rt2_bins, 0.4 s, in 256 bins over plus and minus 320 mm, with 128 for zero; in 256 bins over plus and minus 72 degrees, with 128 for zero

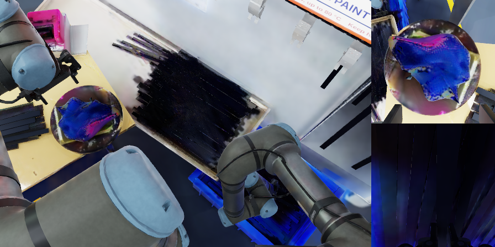R 317 -362 155, -8 -51 -86, 86 -48 20, 14. L 437 368 1017, -12 -10 -99, -65 76 0, 88. Camera 44 39 1903, 33 1 -94, 2 -100 0

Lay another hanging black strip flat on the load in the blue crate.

0 128 128 126 128 128 128 255 128 128 128 128 128 128 0
